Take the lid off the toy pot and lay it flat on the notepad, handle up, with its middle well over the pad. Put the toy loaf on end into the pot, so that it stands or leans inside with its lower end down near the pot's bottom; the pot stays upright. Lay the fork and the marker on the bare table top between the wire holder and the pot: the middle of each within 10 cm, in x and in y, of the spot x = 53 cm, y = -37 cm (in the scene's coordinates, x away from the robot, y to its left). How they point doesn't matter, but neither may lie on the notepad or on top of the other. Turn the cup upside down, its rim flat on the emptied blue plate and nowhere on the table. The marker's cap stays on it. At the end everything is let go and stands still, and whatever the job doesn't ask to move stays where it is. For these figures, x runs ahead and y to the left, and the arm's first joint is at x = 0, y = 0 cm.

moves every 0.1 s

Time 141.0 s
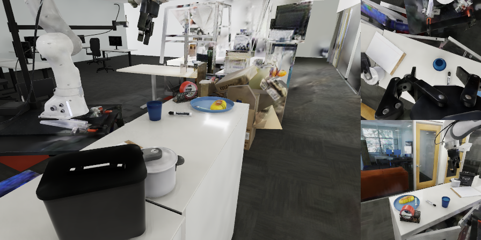C523 R459515496475595482511521597084e358434520

R506505503500501499460
R512510506501503499460
R523518511502505498460
R531524516502507497462
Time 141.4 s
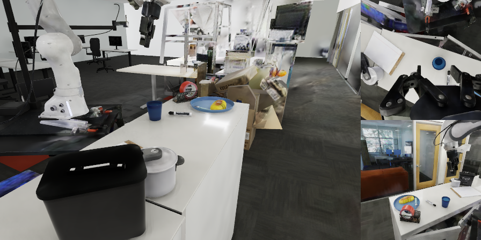C523 R462517497475595483513521597059e360434520

R537527519503508496471
R539527520503508496480
R541526520503509496488
R541525520503509496500
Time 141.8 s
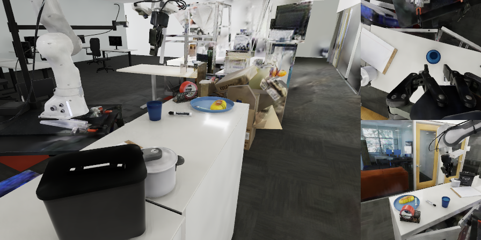C523 R471526502478597487520518596034e369434520

R541525520503509496500
R542525520503509496500
R542525520502509496500
R542525520502509496500
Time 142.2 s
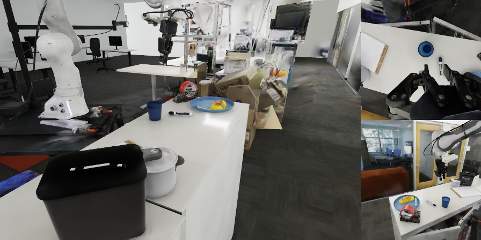C523 R481534507481598490528515595034e378435519

R542525520502509496500
R541525520503509496500
R541525520503509496500
R542525520503509495500
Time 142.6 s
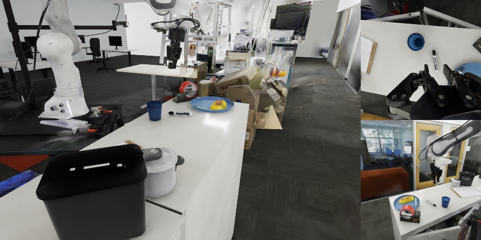C523 R491542512484598493535512593034e388437519

R542525520503509495500
R542526521502509496500
R542526520502509496500
R542526520502509496500
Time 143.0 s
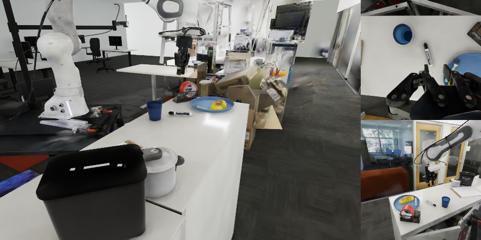C523 R502550517488599495542510590034e397441520

R542526520503509495500
R542526520503509495500
R542526520502509495500
R542526520502508496500
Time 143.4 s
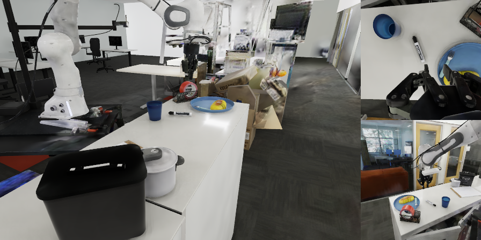C523 R512558522492600497549506587034e405446520

R542526521502508496500
R540525520502508496500
R533519515502507497500
R529516513502506497500
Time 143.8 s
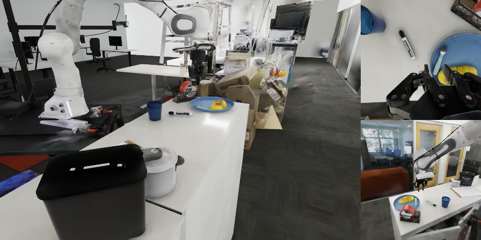C523 R521565527495600498554504584034e413451521

R526513511502505497500
R524511510502505497500
R521509510502505497500
R516506508501504498500
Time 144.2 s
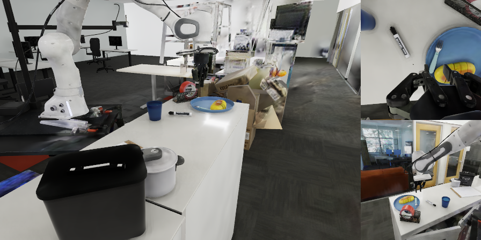C523 R526569529497600499557502582034e417454522

R514505507501503498500
R513505507501503499500
R514505506501503498500
R514506506501503498500
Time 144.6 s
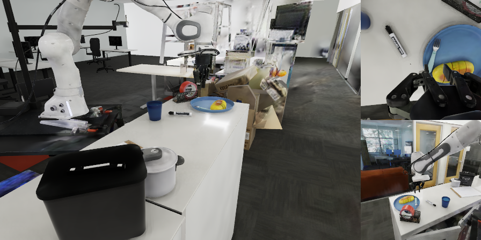C523 R528570530498600499558502581034e419456522

R514506506501503498500
R512504505501503499500
R510502504
R508501503
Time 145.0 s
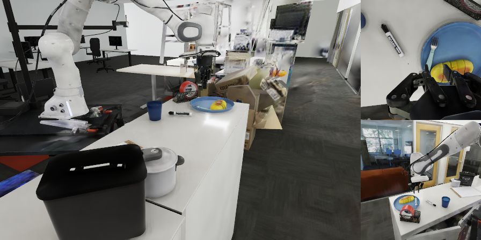C523 R530572531499600500559501581034e420457522

R506500503
R505500502
R504500502
R502500501
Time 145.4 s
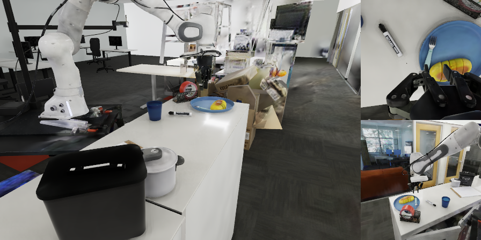C523 R531571532499600500560500580034e421458522

hold
hold
hold
hold
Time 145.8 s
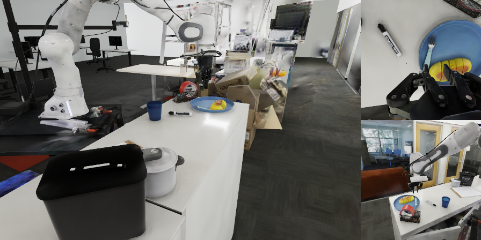C523 R531572532499600500561500580034e421458523

R503509500500503500500
R506518501500507500500
R507531502500511500500
R508540502500513499500
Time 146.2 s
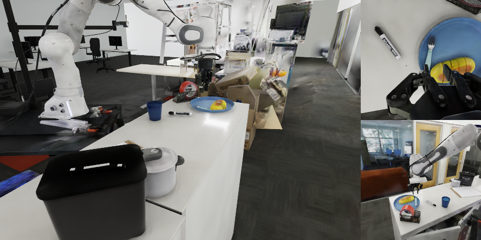C523 R532576532499600500566501575034e423460523

R506544502500512499500
R505543501500511499500
R504529501500508499500
R503523500500505499500
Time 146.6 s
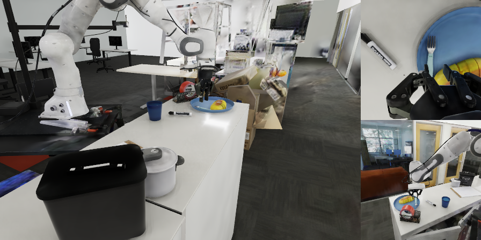C523 R532589532498600500574501568034e428466524

R502519500500503499500
R501513500
R501513500
R501514501
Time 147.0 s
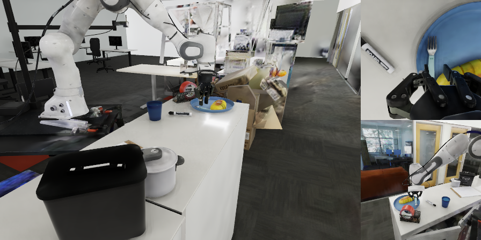C523 R532593532498600500575501566034e429468525

R501511501
R501511501
R501511500
R501510500
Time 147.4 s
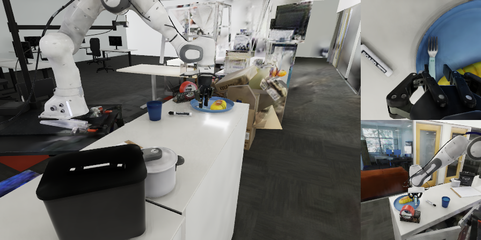C523 R532596532498600500575501566034e430469525

R501508500
R501507500
R500507501
R498504500
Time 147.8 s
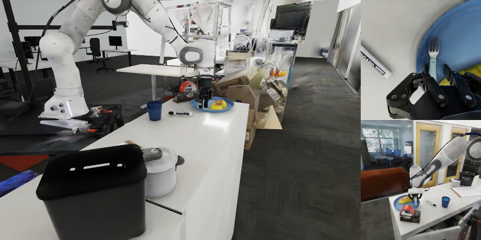C523 R532598532498600500575501566034e431470525

R496501500
R496500500
R496500500
R496500500
R496500500
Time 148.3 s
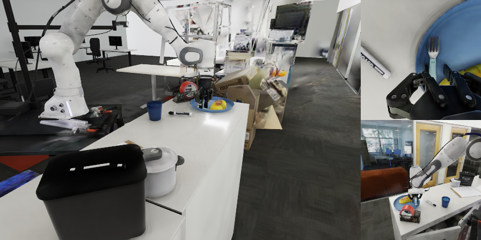C523 R532599532499600500575501566034e431470525

R496500500500500499466
R495500500500500499466
R495500500500500500468
R495500500500500500478
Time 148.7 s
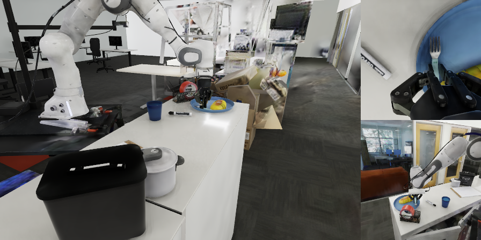C523 R531599532500600500575500566016e431470525

R497499500500500500484
R497499500500500501484
R498499500500500501484
hold
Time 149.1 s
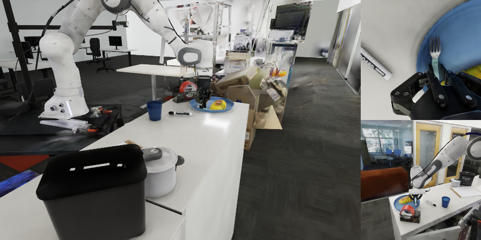C523 R531599532500600500575500566016e430469525

hold
hold
hold
hold
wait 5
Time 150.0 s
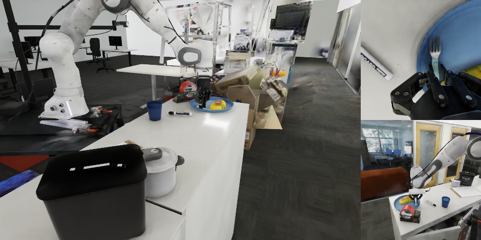C523 R530599532499600500575500566016e430469525

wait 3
R501490501
R501481501
R499472492500498500490
R497465484500496499490
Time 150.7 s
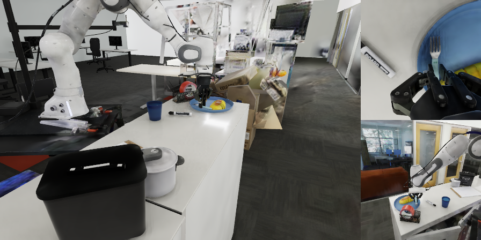C523 R530595532498600500575501566016e429467524

R492469471500493499490
R487477460501490499490
R483487452501488499490
R481494450501487499490
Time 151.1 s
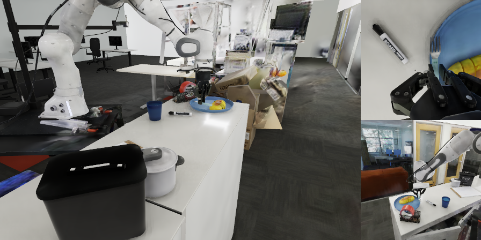C523 R527588521498600500571502571016e425462521

R481497452501487499490
R484498455501486498490
R486498457501486497490
R487498458501486496490
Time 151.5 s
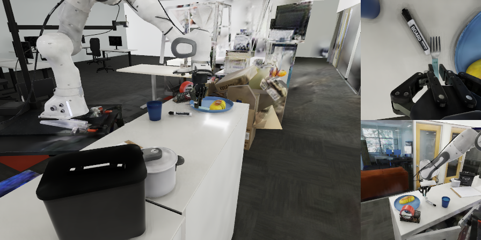C523 R521588506496600500563503578016e422459515

R487498457501486496490
R488498457501486496490
R488498456501486496490
R489498456501486496490
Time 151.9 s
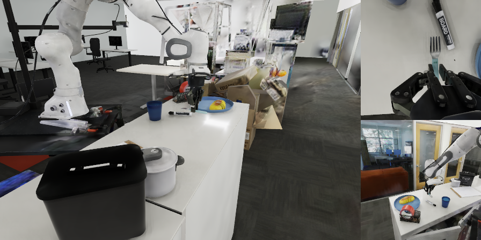C523 R516588493495600500554502584016e420457510

R489498456501486496490
R489498456500486496490
R489498456500486495490
R490498456500486495490
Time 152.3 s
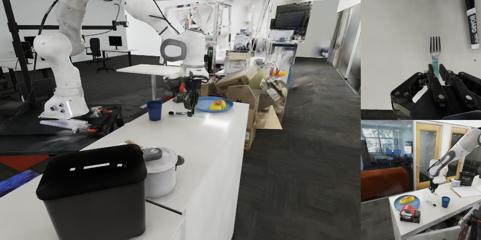C523 R511588479495600500544502590016e418456505

R490498456500485496490
R490498456500485496490
R491498455500486496490
R491498455500486496490
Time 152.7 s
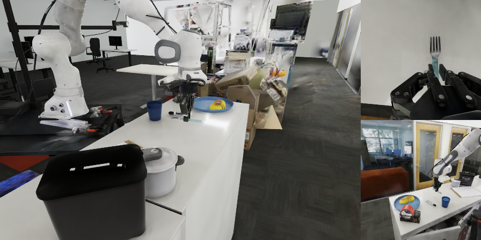C523 R506588466495600501534501594016e416456500

R492500454500486496490
R494502453500486496490
R496507455500487496490
R499512459500488496490
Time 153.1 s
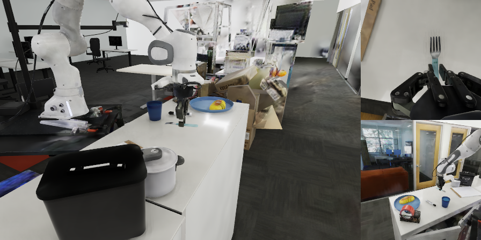C523 R500589453495600501524500597016e414456495

R504513470500490496490
R510519478500492496490
R514522484499493495490
R515522487499495495490
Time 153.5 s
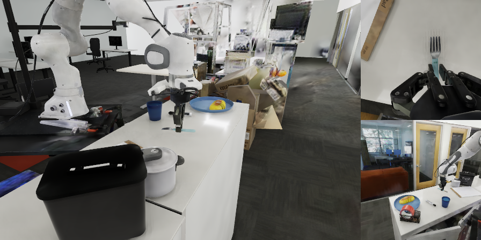C523 R498592448495600501519500598016e414458492

R515522490499496496490
R514519490499496496490
R514517491499496496490
R514513491499497495490
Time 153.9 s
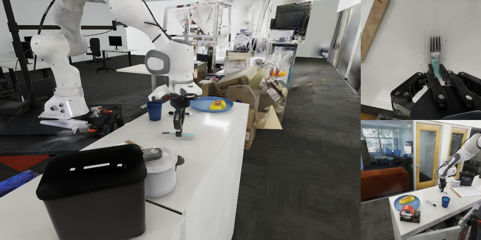C523 R498597448495600501518499598016e416460491

R513512491499497495490
R513512491499497496490
R510509493499497496490
R509506494499497496490
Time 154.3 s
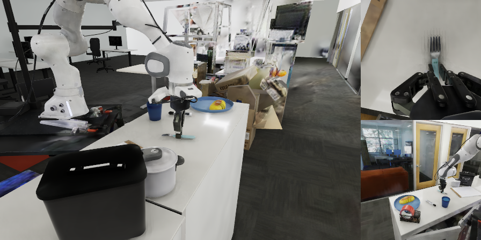C523 R498598448495600502518499598016e417461491

R509504493499497495490
R510504493499497495490
R509504494499497496490
R509504494499497496490
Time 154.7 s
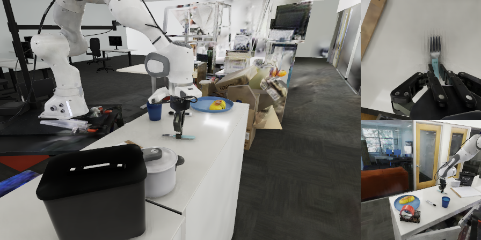C523 R498598448496600501518499598016e417461490

R509504494499497496522
R509504494499497496522
R507504495499498497522
R505504496499498498514
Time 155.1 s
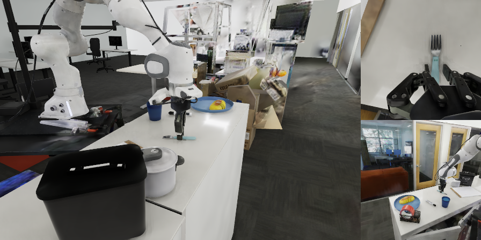C523 R499599447498600501516500599036e417461490

R503503498499499499505
R502501499
hold
hold
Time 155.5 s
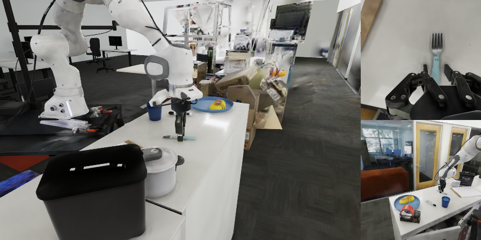C523 R500600447499600500515500599038e417462489

hold
hold
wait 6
R499491500
R499483500
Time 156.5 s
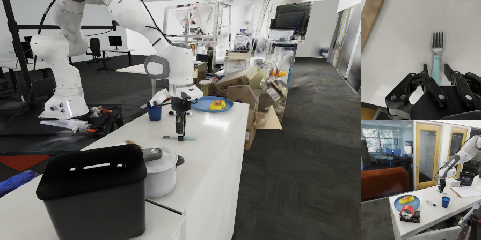C523 R501599446500600500515500599038e417462489

R498472506
R496463513
R494463527
R492466539
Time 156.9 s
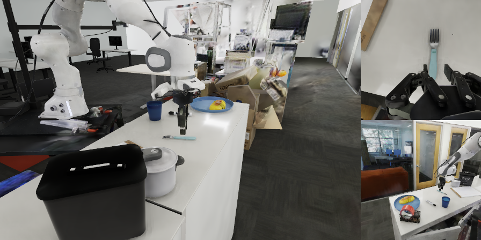C523 R503591448501600499515500599038e415458492

R490474548
R487480552
R486484552
R485486551
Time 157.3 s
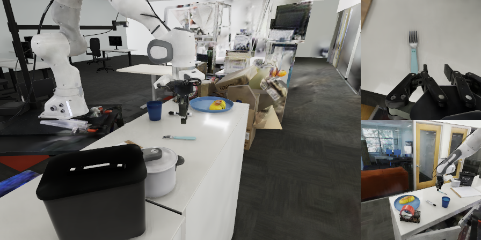C523 R503587462500600500514500599038e412454497

R485486549
R486486548
R486486548
R487486548
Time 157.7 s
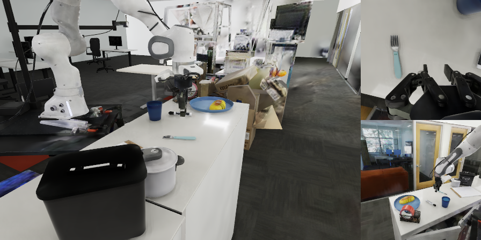C523 R503584475499600500514500599038e410450503

R487486548
R488486547
R488486547
R488487546
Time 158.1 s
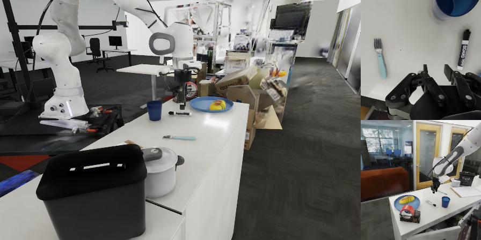C523 R503581489499600500514500599038e407448507

R488487545
R488488542
R488489532
R488490527
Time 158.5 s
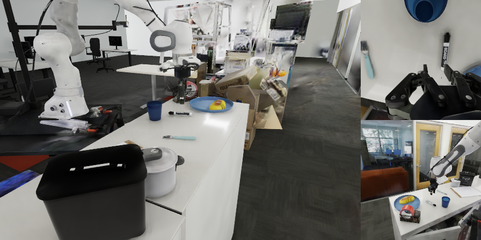C523 R503579501500600500514500599038e405446511

R488491522
R488492520
R488493518
R488493513
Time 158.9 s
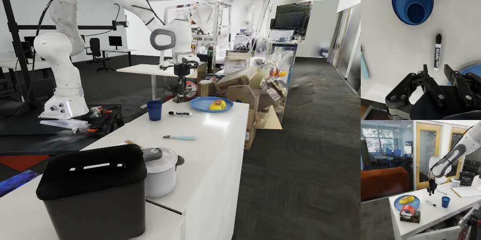C523 R502578507500600500514500599038e404445513

R489493511
R489493510
R489494511
R489494512
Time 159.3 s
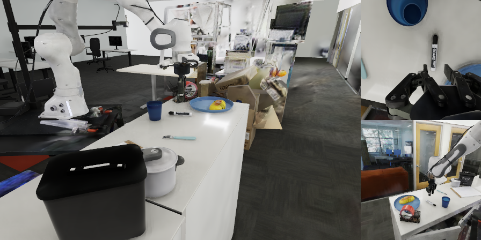C523 R502578509500600500514500599038e404445514

R489494513
R489494510
R488494506
R488494503
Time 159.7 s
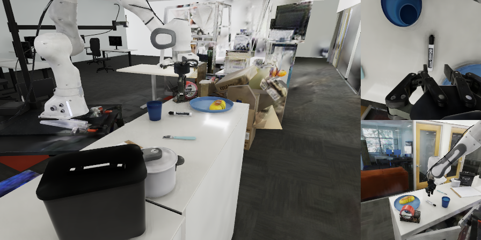C523 R502577511500600500514500599038e404445514

R488495502
R488495502
R489495502
R490495502
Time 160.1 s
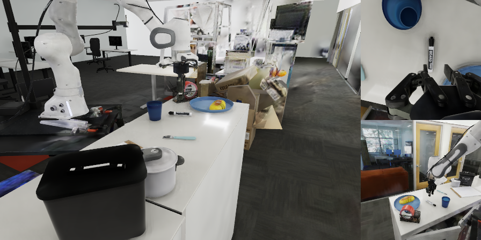C523 R501577512499600500515500599038e403444515

R493496501
R496498501
hold
hold
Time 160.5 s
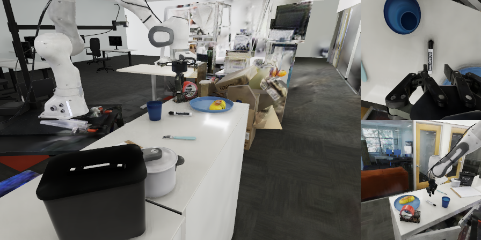C523 R499576512499600500515500599038e401443515

R502502499
R502502499
R502501499
R502501499
R502501499
R502501500
R502501500
R502501500
R502501500
R502501500
R502501500
R502501500
R502501500
R502501500
R502501500
R507511500
R512521500
R513534500
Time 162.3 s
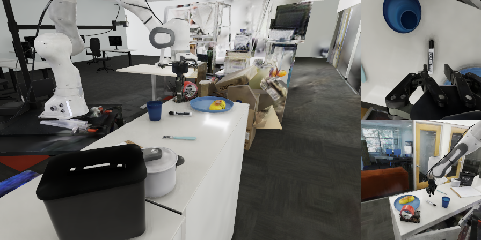C523 R500578512498600500515501599038e404445515

R513542500
R510534500
R507531500
R506526500
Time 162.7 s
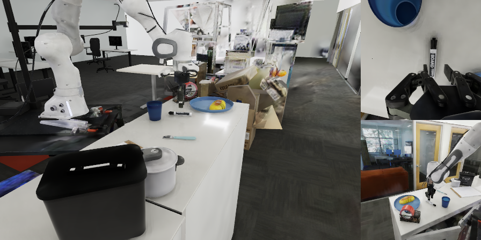C523 R502589512497600500514500599038e411449513

R505518500
R503516501
R502515501
R502511501
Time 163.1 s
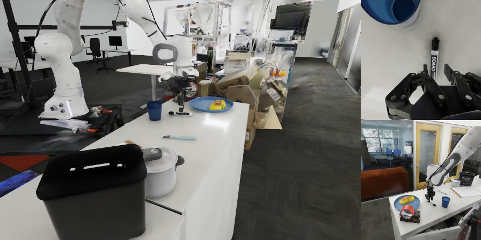C523 R502594512497600500514500599038e414452513

R502512501
R502511501
R502511501
R503508501
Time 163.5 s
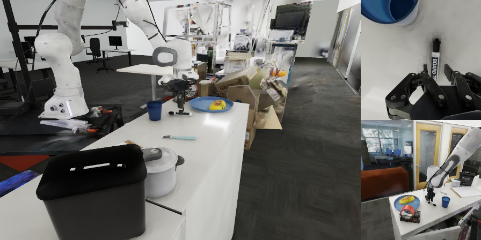C523 R501597512497600500514501599038e415453513

R502508500
R502507500
R500504500
R498501501
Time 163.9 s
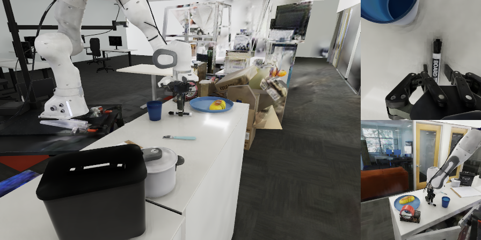C523 R501599512497600500514500599038e417454512

R498499501
R498499501
R498499501
R498499501
R498499501500502498462
R498499501500502498462
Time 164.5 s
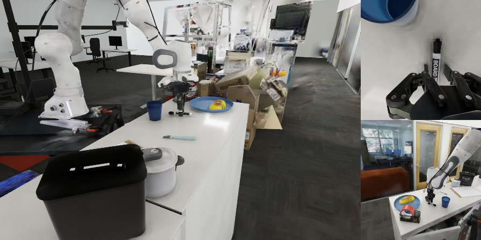C523 R501599512498600500515500599031e417454512

R497499501500501498464
R497498501500501499474
R497498501500500499483
R497498501500500500485
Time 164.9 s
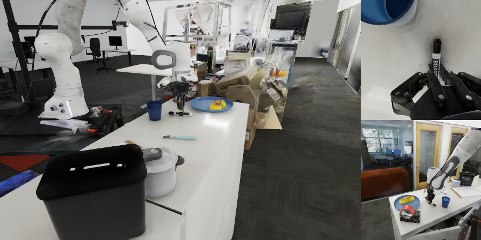C523 R501600512499600500516500599016e416454512

R497498501500500500485
R498498500500500500485
R499498500
R500498500
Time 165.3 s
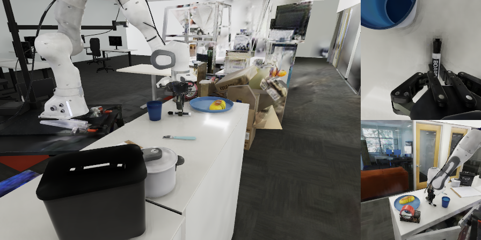C523 R500600512499600500516500599016e416453513

R501498500
R501498500
R501498500
hold
